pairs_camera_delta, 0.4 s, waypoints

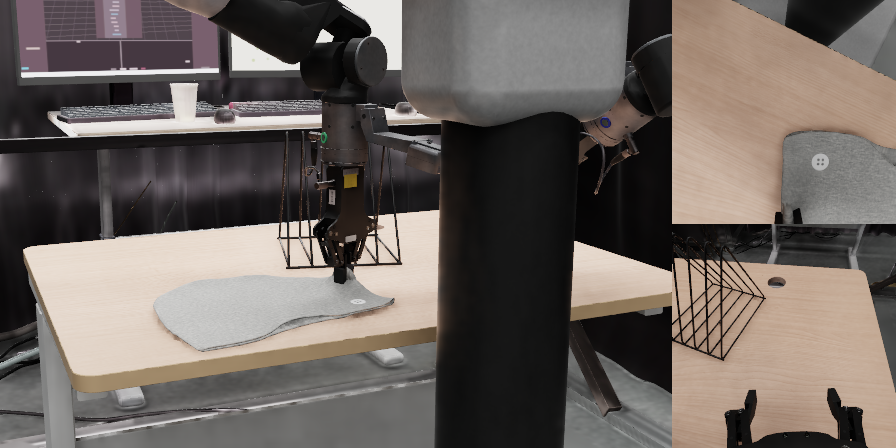R 260 -66 1225, -42 40 81, 86 -10 50, 70. L 10 62 1153, -1 98 17, -66 12 -75, 9. Camera 320, 0 -98 -20

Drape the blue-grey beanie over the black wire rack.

L: position x=-62 y=-72 z=+37 rotation rx=-2.0 ry=+6.2 rz=+7.0 grip=-9
